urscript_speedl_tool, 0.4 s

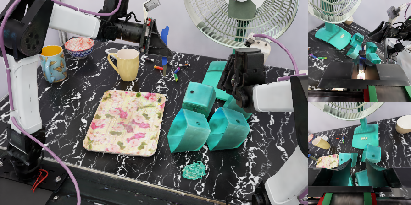R 229 548 809, 12 31 94, 95 25 -20, 48. L 46 497 893, 98 19 -6, 1 -35 -94, 11. Camera 714, 0 61 79, 100 0 0

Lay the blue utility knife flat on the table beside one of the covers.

speedl(in_tool([-0.010, -0.020, -0.008, 0.06, 0.20, -0.20]), a=5) # right
rq_move(114) # right
speedl(in_tool([0.007, 0.034, 0.109, -0.12, -0.10, 0.13]), a=5) # left
rq_move(255) # left
